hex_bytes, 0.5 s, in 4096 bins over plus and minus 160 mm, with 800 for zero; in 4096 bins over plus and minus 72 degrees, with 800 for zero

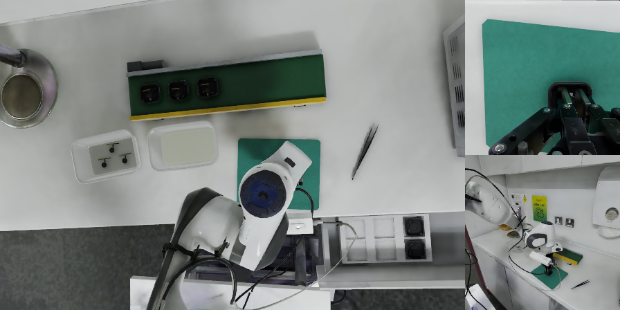R -48 893 -67, 1 100 -1, -100 1 -8, 12. Camera 917, -17 99 -1, 99 17 0

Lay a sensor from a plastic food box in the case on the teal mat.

8037FB7FF806803805B08
